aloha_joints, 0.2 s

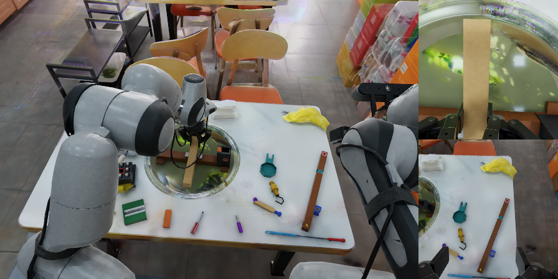R joints -5 -63 -6 -159 -1 124 -10, 350 -335 400, 48 0 -88, 2 -100 1, 89. L joints -20 34 5 -109 -2 142 -11, 604 117 24, -1 3 -100, -6 -100 -2, 31. Camera -120 -2 952, 63 5 -78, 8 -100 0
[-0.351, 0.596, 0.080, -1.901, -0.032, 2.473, -0.198, 0.35, -0.088, -1.100, -0.106, -2.779, -0.023, 2.162, -0.171, 0.99]

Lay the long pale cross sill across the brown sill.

[-0.345, 0.602, 0.077, -1.907, -0.032, 2.485, -0.190, 0.00, -0.088, -1.100, -0.106, -2.779, -0.023, 2.162, -0.171, 1.00]
